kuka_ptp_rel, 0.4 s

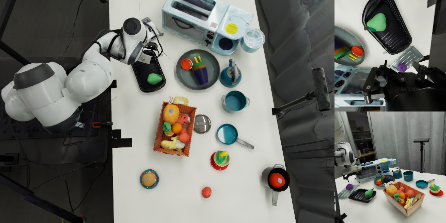R joints -59 39 83 -142 -50 147 -10, 427 273 161, 5 27 -96, -95 32 3, 88. Camera 518 -342 1285, 1 23 -97, 100 -4 0

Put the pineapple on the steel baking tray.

PTP_REL {A1 -11.40, A2 6.47, A3 0.77, A4 4.41, A5 3.45, A6 -11.12, A7 -16.24}
